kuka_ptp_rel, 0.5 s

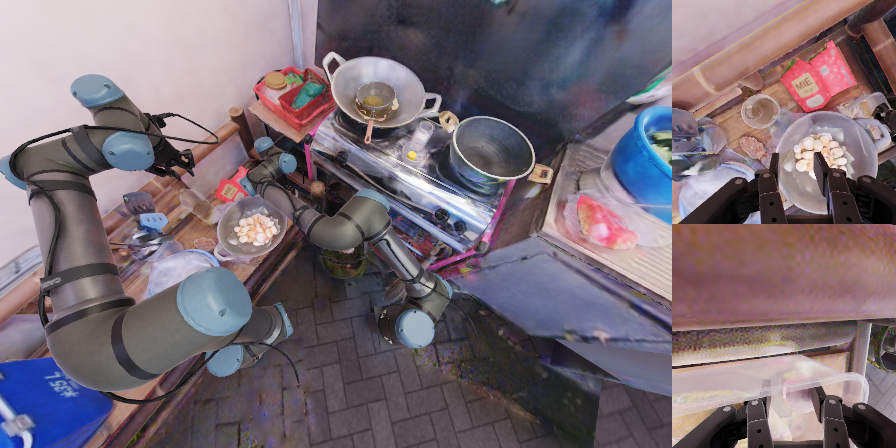R joints -48 -150 -40 -98 94 82, 643 121 27, -27 -20 -94, -60 -73 32, 45. L joints -65 -97 -78 -91 91 5, 567 423 363, 8 3 -100, 35 -94 0, 38. Camera 85 -8 984, 38 -9 -92, -11 -99 5

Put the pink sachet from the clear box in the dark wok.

R: PTP_REL {A1 0.05, A2 -0.76, A3 1.73, A4 -0.86, A5 -0.01, A6 0.08}
R: GRIP(37.0)
L: GRIP(38.4)
